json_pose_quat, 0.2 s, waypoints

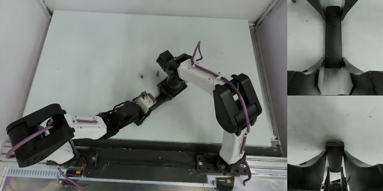R 290 -70 19, 2 -2 -100, -75 -66 0, 38. L 215 16 20, 55 -63 -54, -75 -66 0, 38. Camera -27 21 821, 36 1 -93, 5 -100 1
{"right": {"position": [0.290, -0.070, 0.019], "rotation": [0.007, 0.911, -0.413, 0.012], "gripper": 0.038}, "left": {"position": [0.215, 0.016, 0.020], "rotation": [0.198, 0.799, -0.363, 0.436], "gripper": 0.038}}

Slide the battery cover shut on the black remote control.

{"right": {"position": [0.282, -0.063, 0.019], "rotation": [0.002, 0.911, -0.413, -0.003], "gripper": 0.051}, "left": {"rotation": [0.197, 0.799, -0.364, 0.436], "gripper": 0.000}}
